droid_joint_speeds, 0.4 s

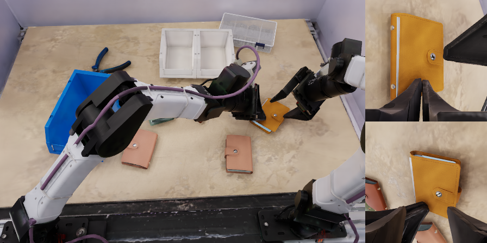R joints -19 92 54 -32 -24 30, 314 -320 68, 41 29 -87, -59 -64 -49, 53. L joints -57 142 103 8 11 -41, 304 -265 38, 29 -81 -52, -49 -59 64, 0. Camera -119 -15 702, 53 -2 -85, -4 -100 0

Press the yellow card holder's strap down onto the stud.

[-0.10, -0.05, 0.01, -0.11, -0.04, -0.10, 0.36, 0.01, -0.05, 0.09, -0.14, 0.01, 0.01, 1.00]
